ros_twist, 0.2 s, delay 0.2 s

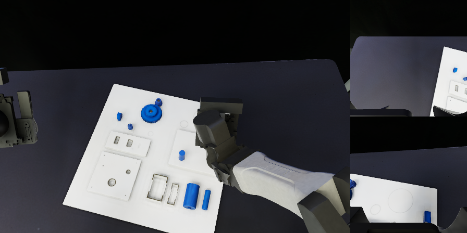R 377 -129 58, 83 -13 -54, -15 -99 1, 47. L 337 312 219, 71 1 -70, 0 -100 -2, 73. Camera 2 10 820, 49 -5 -87, -9 -100 0

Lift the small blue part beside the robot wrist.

right_twist: {linear: {x: -0.002, y: 0.000, z: -0.007}, angular: {x: -0.01, y: 0.02, z: 0.03}}
right_gripper: {position: 0.034}
left_twist: {linear: {x: 0.000, y: 0.000, z: 0.000}, angular: {x: 0.00, y: 0.00, z: 0.00}}
left_gripper: {position: 0.073}
